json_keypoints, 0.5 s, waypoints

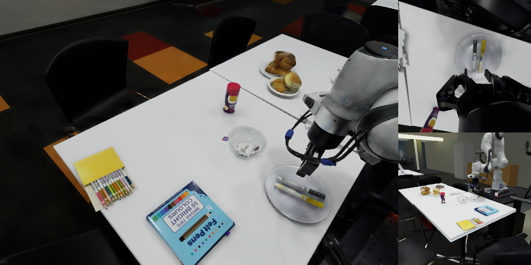R 365 34 94, 1 0 -100, -40 92 0, 57. Camera 250 526 597, 53 -46 -71, -59 -80 7
{"arm": {"points": [364.0, 34.1, 214.5, 380.0, -1.3, 94.6, 349.4, 69.2, 94.3]}}

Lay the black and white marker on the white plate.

{"arm": {"points": [347.5, 28.8, 249.4, 363.1, -7.9, 129.4, 330.5, 64.9, 129.4]}}
